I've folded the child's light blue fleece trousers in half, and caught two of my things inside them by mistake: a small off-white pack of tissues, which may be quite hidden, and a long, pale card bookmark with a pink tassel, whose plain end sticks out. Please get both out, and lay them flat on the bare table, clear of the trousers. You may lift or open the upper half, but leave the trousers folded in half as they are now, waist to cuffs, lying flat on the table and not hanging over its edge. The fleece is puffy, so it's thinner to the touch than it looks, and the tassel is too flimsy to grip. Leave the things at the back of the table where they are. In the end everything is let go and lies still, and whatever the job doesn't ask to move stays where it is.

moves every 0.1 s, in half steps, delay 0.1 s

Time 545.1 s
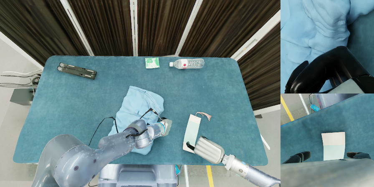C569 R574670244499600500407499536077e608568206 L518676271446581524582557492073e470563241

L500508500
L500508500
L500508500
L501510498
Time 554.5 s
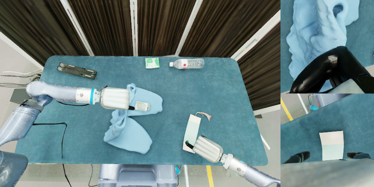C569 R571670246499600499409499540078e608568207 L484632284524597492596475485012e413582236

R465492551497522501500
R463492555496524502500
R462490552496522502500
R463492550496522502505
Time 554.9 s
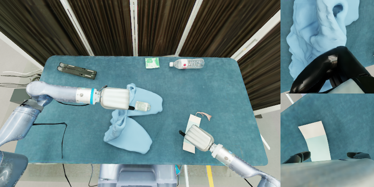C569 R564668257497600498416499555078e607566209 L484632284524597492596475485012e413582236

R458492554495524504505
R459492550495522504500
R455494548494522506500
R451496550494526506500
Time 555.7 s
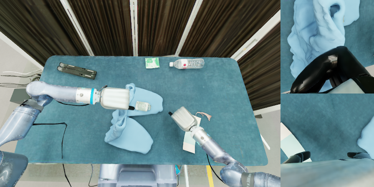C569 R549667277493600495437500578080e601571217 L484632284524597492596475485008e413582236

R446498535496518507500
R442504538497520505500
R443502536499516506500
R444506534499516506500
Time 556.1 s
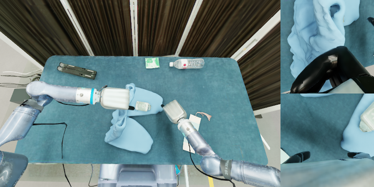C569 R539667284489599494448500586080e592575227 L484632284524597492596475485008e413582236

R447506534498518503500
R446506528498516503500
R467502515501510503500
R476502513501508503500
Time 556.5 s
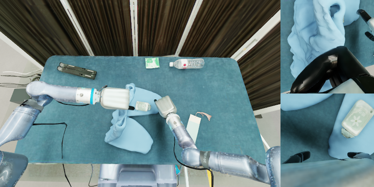C569 R529668290486599494458500591080e582579233 L484632284524597492596475485008e413582236

R477504514499508502500
R472502516499506502500
R477502512499506502500
R482500510
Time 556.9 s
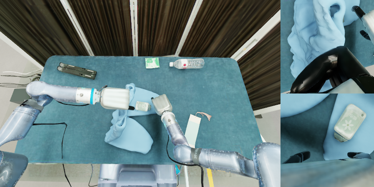C569 R525669292485599494463500593080e577581235 L484632284524597492596475485008e413582236

R486500508499504502500
R486500508499506502500
R483502509
R483502509500504500500
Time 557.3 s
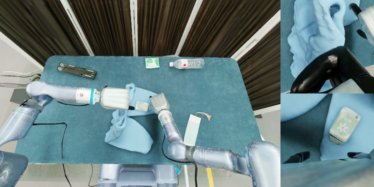C569 R522669294484598494466500594080e574582237 L484632284524597492596475485008e413582236

R490500505
R495500501
hold
hold
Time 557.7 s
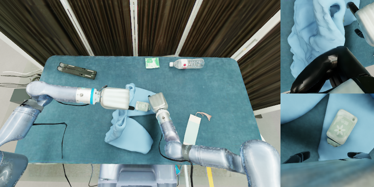C569 R520670295484598494467500595080e571583237 L484632284524597492596475485008e413582236

hold
R469504505500500500507
R441510509500500500507
R437510504501498503505
R447516503499500502505
R448522506500502500505
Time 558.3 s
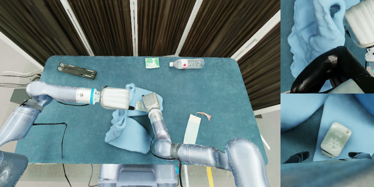C569 R511671296483598494467500594084e563586238 L484632284524597492596475485008e413582236

R452528502500500500505
R463532499
R481522500500500500492
R491512499500498500491
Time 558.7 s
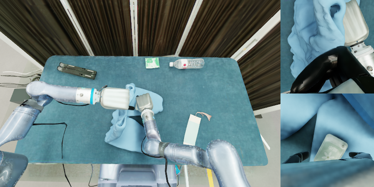C569 R504677297484599495468500595085e555590238 L484632284524597492596475485008e413582236

R497506501500500500480
R500504500500500500483
R498502499499500502477
R498502499499500502484
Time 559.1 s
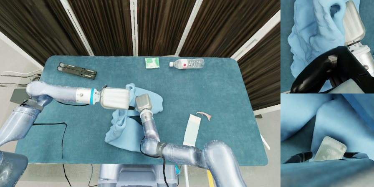C569 R503678297484598495468500595061e554591237 L484632284524597492596475485008e413582236

R500502500500500500472
R502500501500500500480
R505486499500500500470
R513474498500500500470
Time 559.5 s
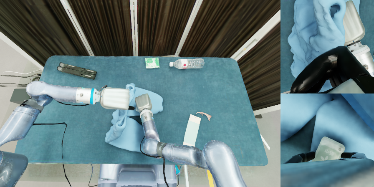C569 R503678297483598494467500595051e555591238 L484632284524597492596475485008e413582236

R534462506502500501470
R549456508
R566464514
R566476514
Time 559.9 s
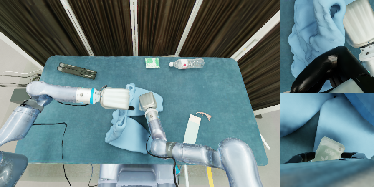C569 R509671297483598495467499594051e562586239 L484632284524597492596475485008e413582236

R557486511
R544490508
R536492505
R534494506
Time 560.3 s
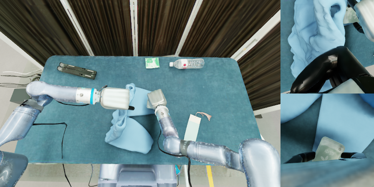C569 R520668299483598495467499595051e571581238 L484632284524597492596475485008e413582236

R525496505
R521496503
R517496503
R515496502
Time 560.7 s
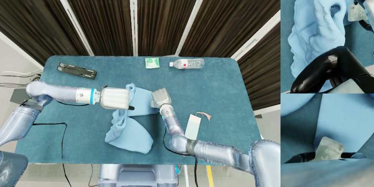C569 R525667300483598495467499595050e574579237 L484632284524597492596475485008e413582236

R515498502
R515498502
R512498503
R506498501
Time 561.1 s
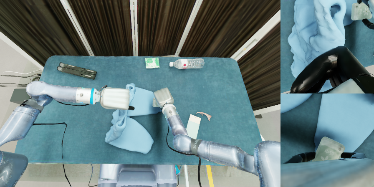C569 R527667301483598495467499595050e576578236 L484632284524597492596475485008e413582236

hold
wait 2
R531504507 L519510492504500509497
R559508514 L540520484508498519497
R572510520 L541524482508498521497
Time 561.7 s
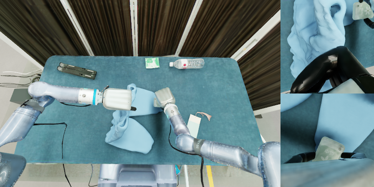C569 R531667301482598494467499594050e579578235 L487632283520598493597479485008e412582236

R569508518 L536526487510498522497
R570510516 L538530488512498523497
R569510518 L538528488510498522497
R567510517 L539530489510496522497
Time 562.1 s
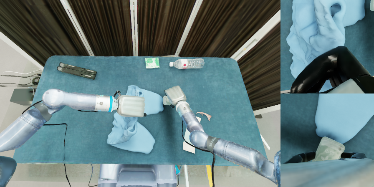C569 R544669305482598495467499594050e586578231 L496638279505600499599495485008e410579235

R566510518 L542534488510496522497
R562508516 L536530487509500520497
R556516515 L538534488512498523497
R552528515 L546544486511496528497
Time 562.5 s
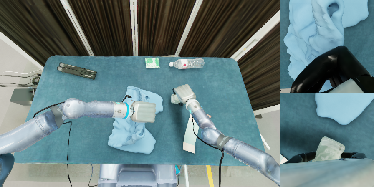C569 R557671308482598495467499595050e590579227 L504644276491599503599510489008e415573239

R535524507 L534530490509500520497
R511530502 L531532495511500521497
R497540501 L537546497512496526497
R499534497 L532534493511502521497
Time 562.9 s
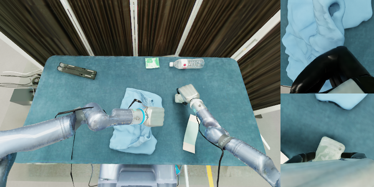C569 R563677310483598495467499595050e591585224 L511652274474596507596526494008e429563245

R498524499 L527536498511502521497
R501520503 L531550500510496527497
R498518499 L527536493509504520497
R498508499498500499514 L521540496508502521497
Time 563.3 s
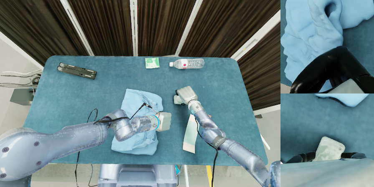C569 R563682309483598495467499594050e589590223 L518660272460591511591541496008e453555245

R499500502500500500513 L521556501509498528497
R499500502500500500511 L520542493508502521497
R499500502500500500520 L510532495505502515497
R499500502500500500520 L507536497504500516497
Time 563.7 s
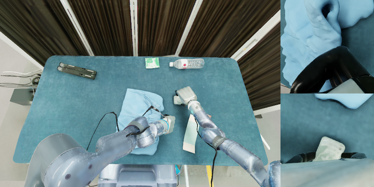C569 R563682309483598494467500594054e589591223 L522668271447583516584554499008e471557240

R497492501500500500524 L506544494505500519497
R497484501500500500516 L504542493505500519497
R499456502500500500509 L501528494502500513514
R503434502 L502514492500500504511
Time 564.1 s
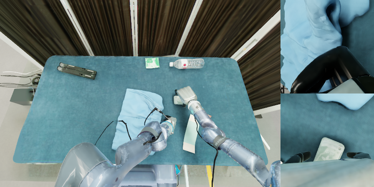C569 R562680309483598494467500594078e590588223 L524675272438576519578563501008e480564235

R515426495503498499500 L504504493498500499523
R524430484502494497500 L507498497499500497519
R520460486 L505498499499500497511
R530468481499492495500 L507494500501500498518
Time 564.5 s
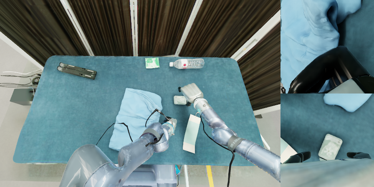C569 R564667307485599495465500594078e596576223 L524676270438576518578563501024e481566234

R538464467496484491500 L510492499501500498517
R543460472499484490500 L510492499501500498510
R548454466500482488500 L513474498501500498508
R559448452498476485500 L518456497500500500507
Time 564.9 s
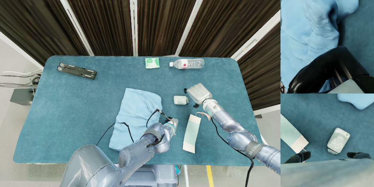C569 R571660302490599492456503590078e602570216 L526675270439577518578562501038e481564234

R565446453499476483500 L505430503500502500506
R550462472501484487500e527574400 L497452501
R547458468500482493500e514574410 L490442505
R543450451495482501500e510538425 L463438499499496497506
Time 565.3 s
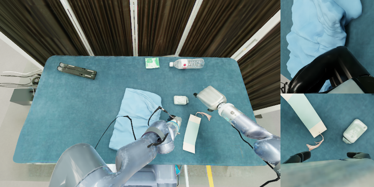C569 R582651294505599491443510581078e610573199 L526664270439577518578562500041e479555235

R558438446497480493500 L445428509502490492506
R536464468499488495500 L431450510502490492511
R513486489 L432466508501490491510
L430474507499488490507
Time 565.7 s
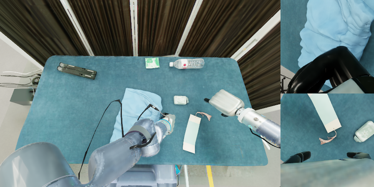C569 R590643287509599490435513575078e612577188 L516653270442580513581558505048e473540235

L454484507500492496500
L454486507500492496510
L442482503499490490510
L423478508499486490507
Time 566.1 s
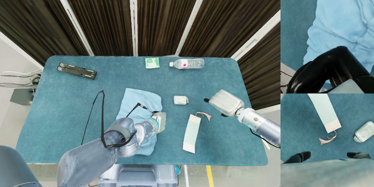C569 R590643286509599490435513575078e612577188 L505650270445583509584554510054e467533235

L448486506500490493500
L450486505500490493510
L438482502500488493510
L422480505500486493506
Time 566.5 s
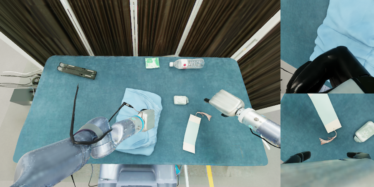C569 R590643286509599490435513575078e612577188 L494646271450586504585549517061e458528235

L450486502499492495500
L449486504500490493510
L441482502499490490510
L428480503498488492507
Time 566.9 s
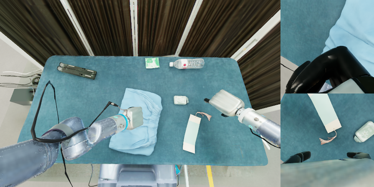C569 R590643286509599490435513575078e612577188 L482643271454589500586545523067e447525234

L450486502499490495500
L460488501500492496509
L463490499499494495509
L464490502500494496507
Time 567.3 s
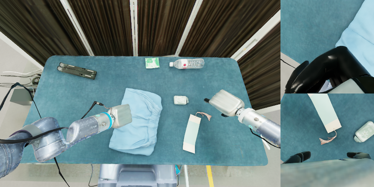C569 R590643286509599490435513575078e612577188 L472640272458591496586541529073e434523233

L469492500501496498500
L477492500499496497500
L481494500
L483496501501500498500
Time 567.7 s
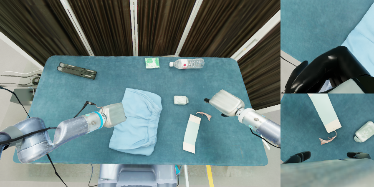C569 R590643286509599490435513575078e612577188 L466639272460592494586539531076e426523231

L483496501501498498500
L483496501
L487496499499498497500
L488496500
